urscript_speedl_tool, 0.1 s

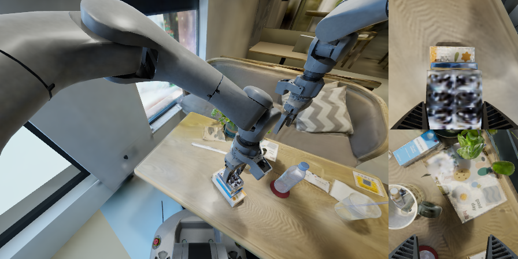R 413 432 448, 5 100 0, 86 -4 51, 80. L 165 547 265, 0 100 0, -86 0 -52, 64. Base. Camera 685, 0 70 71, 100 0 0

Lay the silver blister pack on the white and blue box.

speedl(in_tool([0.000, 0.000, 0.000, 0.00, 0.00, 0.00]), a=5) # right
rq_move(81) # right
speedl(in_tool([0.003, 0.003, 0.023, 0.00, 0.00, 0.00]), a=5) # left
rq_move(125) # left
set_base([0.000, 0.000, 0.00])
